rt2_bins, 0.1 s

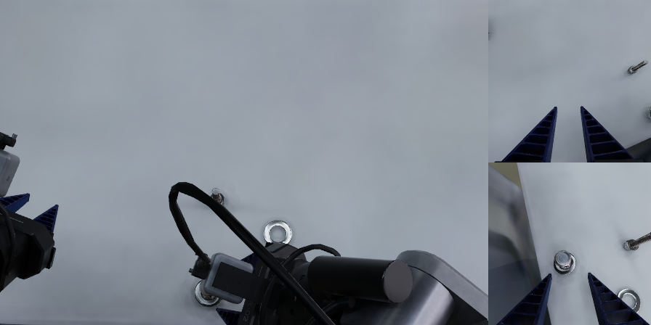R 234 26 42, 17 61 -77, 96 -28 -1, 51. L 314 240 128, 60 -22 -77, -34 -94 0, 34. Camera 144 6 893, 28 1 -96, 3 -100 0

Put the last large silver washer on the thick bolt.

0 132 124 129 128 127 127 126 128 128 128 128 128 128 170
